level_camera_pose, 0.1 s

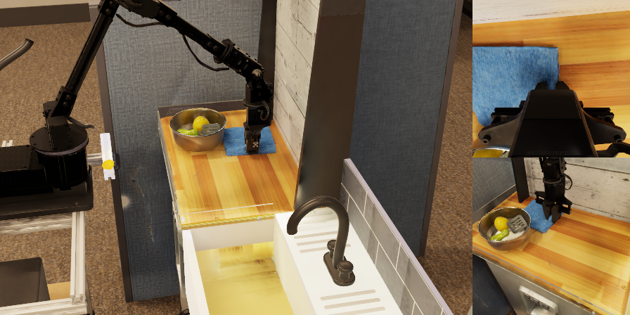R 31 654 1105, 0 100 1, 12 1 -99, 9. Camera 673, 0 53 85, 100 0 0
R508663526500600501512501401009

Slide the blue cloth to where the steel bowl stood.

R509661523500600501510501401000
